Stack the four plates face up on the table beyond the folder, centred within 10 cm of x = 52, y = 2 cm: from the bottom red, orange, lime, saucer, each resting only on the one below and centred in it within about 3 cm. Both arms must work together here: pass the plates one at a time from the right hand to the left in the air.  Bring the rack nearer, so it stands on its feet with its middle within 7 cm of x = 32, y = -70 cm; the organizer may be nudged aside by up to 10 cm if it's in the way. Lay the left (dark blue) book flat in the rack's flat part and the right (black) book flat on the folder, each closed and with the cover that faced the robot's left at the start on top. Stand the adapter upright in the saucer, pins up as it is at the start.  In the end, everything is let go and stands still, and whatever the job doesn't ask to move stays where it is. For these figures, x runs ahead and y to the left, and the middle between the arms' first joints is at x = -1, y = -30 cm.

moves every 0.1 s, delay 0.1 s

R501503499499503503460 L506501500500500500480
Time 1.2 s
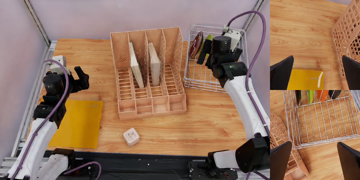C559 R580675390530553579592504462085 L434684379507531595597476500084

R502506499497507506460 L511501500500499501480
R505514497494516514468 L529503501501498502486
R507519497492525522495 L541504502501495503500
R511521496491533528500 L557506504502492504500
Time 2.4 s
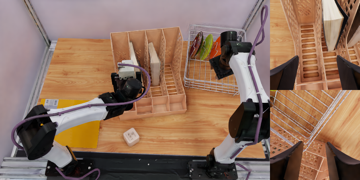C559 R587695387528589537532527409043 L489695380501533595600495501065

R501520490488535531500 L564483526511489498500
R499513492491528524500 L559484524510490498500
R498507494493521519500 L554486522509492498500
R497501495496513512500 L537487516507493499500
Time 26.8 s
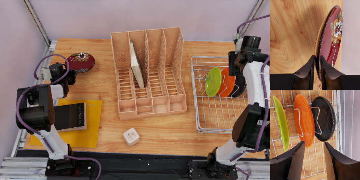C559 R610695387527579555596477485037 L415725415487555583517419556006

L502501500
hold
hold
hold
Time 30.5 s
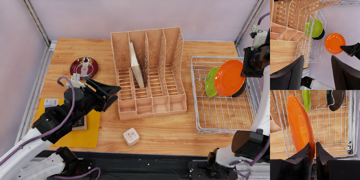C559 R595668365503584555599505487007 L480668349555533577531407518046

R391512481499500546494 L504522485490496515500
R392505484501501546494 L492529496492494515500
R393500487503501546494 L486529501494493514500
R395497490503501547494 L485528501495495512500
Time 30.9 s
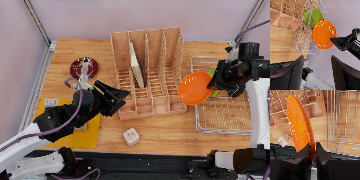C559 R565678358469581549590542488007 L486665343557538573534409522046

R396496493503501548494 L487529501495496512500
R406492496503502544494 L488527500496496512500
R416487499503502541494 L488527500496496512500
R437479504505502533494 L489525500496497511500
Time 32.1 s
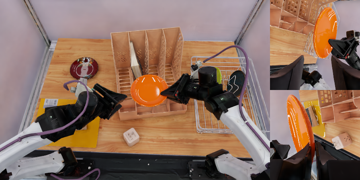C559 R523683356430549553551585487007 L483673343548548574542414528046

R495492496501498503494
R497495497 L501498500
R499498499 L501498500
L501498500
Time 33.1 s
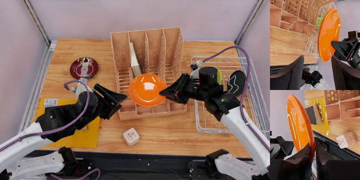C559 R522681354428546552548587489007 L483673343548547574543414527046

hold
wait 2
L508505504499500498500
L516510508498500496500
L526517514498500496500
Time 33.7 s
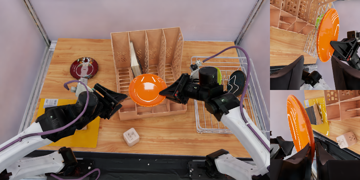C559 R522681354428546552548587489007 L483672343549546574542413527046

L534521518498500496500
L534517517499501495500
L529510515500500494500
L518500509500500494500
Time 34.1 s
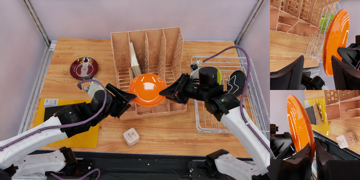C559 R522681354428546552548587489007 L491681348547550573544415529046

L510490504501500493500
L505491502501500495460
L503493500500500496460
L501495499499500497465
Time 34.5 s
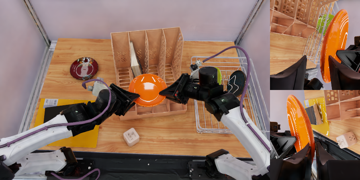C559 R522681354428546552548587489007 L495681350549547573541413528021

L498500497498500499493
L498500497498500499494
L498500497498500500494
L498500497
L498500497
L498500498
L498500498
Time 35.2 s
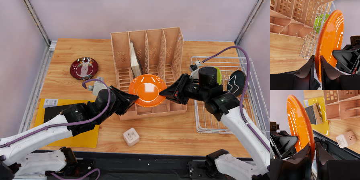C559 R522681354428546551548587489007 L496681350550546574540412528006

L498500498
L498500498
R500498502 L498500498
R500498502 L498499498
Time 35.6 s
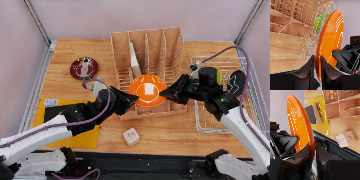C559 R522681354428547551548587488007 L495681350550546573539413529006

R500498502 L499499498
R500498502
R501498502
R501498502
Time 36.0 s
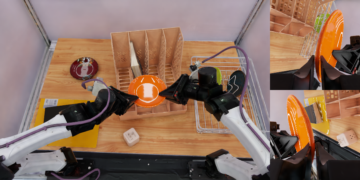C559 R521681354427547550547587487007 L495681350550547573539413529006

R501499502
R501499502
R501499502502500499530
R501499501502500499530
R500499501502500500526
R501505498 L503494504503500497494
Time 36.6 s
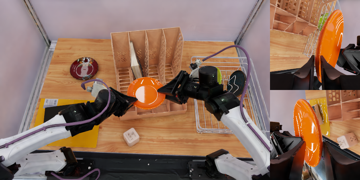C559 R521679355427545552548588491035 L494682349549550572542415531006

R501507497497500500500 L504493504503500497494
R501506497497500500500 L504494504503500497494
R501507497497500500500 L505494503503500497494
R501507497497500500500 L504494503503500497494
R501507497496500500500 L503496503502500498494
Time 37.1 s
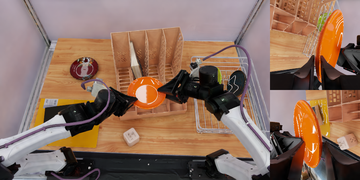C559 R521679355427544553548588492036 L494682349550549572541414530006

R508502495496500500500 L493501505501498499494
R516495494 L484507507500496500494
R535492497497500494500 L461516512499491502494
R549489498498499488500 L440522518498487503494
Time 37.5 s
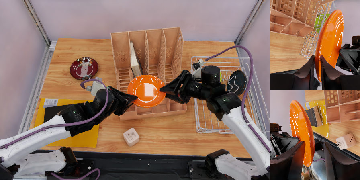C559 R525680356429545554547587489036 L493681350549547573539413529006

R560497510499498475500 L422527522498484504494
R564513519498496463500 L415532522497483505494
R565532524494496455500 L414539520495484506494
R569542526492497450500 L417542517493486507494
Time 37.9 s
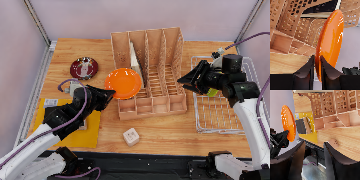C559 R543674363443556560564576489036 L468686360532545583531412535006

R575544526492499447500 L421543519492487506494
R580534527495500446500 L425542520492489505494
R583529531497500445500 L436539533494490504494
R585529533497502445500 L445534548496491503494
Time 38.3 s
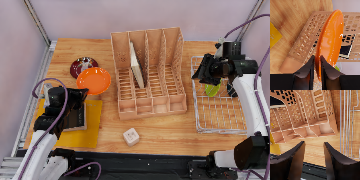C559 R563686375475579556591540486036 L438697368507551586526416547006

R581526532497502448500 L461532567497491502494
R576520533498502451500 L469526580500490502494
R561509529500502461500 L474515588505489502494
R547502524501502470500 L471500595511488503494
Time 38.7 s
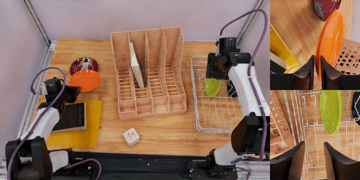C559 R581695382508584553599500485036 L427715382499564577522425562006

R531497515502502481500 L473499588513489502494
R519495508502501488500 L476507575511492501494
R512496504501501492500 L481507553508494500494
R508498502499501495500 L484503538507495500494
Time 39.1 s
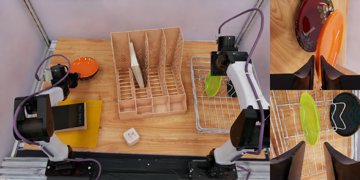C559 R591696388526580554596479484036 L420723408492560579521423561006

R506500500499501496500 L488493524506495500494
R505500499498501497500 L491488516506496500494
R504500499498501497500 L492488511505496499494
R503500500 L493491508503497499494
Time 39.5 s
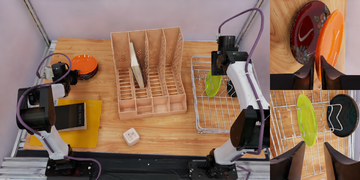C559 R592695388529579555596476484036 L419725414490558581520421558006

L494493507502497499494
L494494506501497499494
R499499499 L494495506501497499494
R499499498 L496498503
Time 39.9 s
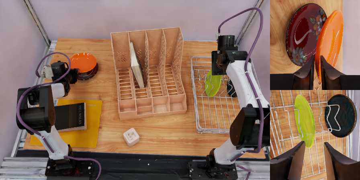C559 R593695389531579554595474483036 L418723416489556582520420557006

R499500498 L498502500
R498500499 L500504498
L500503498
L500502498
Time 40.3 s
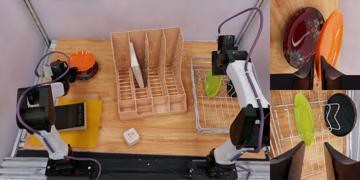C559 R593696388531579553595474483036 L417722416488555583518419556006

L501502498
L501502498
L501502499
L501502499
hold
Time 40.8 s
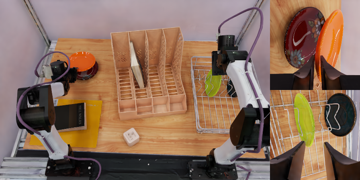C559 R593695388531579553595474483036 L417723416488556582518420557006

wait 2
R502510502501500501500 L500507500
R504520504 L500513500500499500494
R507534508501499502500 L500524500501499501494
R510545510 L501530499502498502494
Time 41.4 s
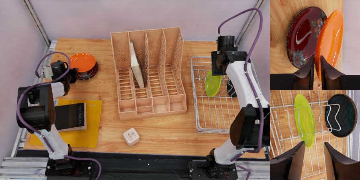C559 R593696388531579553595474483036 L417724416488557582518420558006

R511543512 L501529498503498502494
R510538513 L502524498503498502494
R505523511503498501500 L502510500504499501494
R502512509503498501500 L503499502505499501494
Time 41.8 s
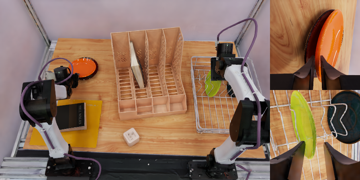C559 R596709390530580551595475483036 L415735415485558580517422560006

R501506506503498501500 L505495502497500503514
R501506503 L506496501489500505513
R501506501500498501464 L506497501485501507511
R501507500500499501464 L506497499483501507500
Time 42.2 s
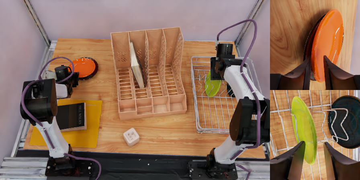C559 R597710392530579554595475483030 L415735417483560578518424562018

R501505499499499501477 L501498485486501506500
R498503499500499501494 L498498473489501505500
R498503499500500502494 L496487456493503503528
R498503499500500502494 L495475444497504502528
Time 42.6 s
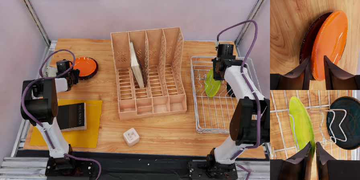C559 R598710392530578554595474484007 L416733416481567572521431570022

R499494498 L515464435500509500521
R499485498 L536459434501515497500
R501465499 L559460434501520495500
R504444498 L572464433500524494500
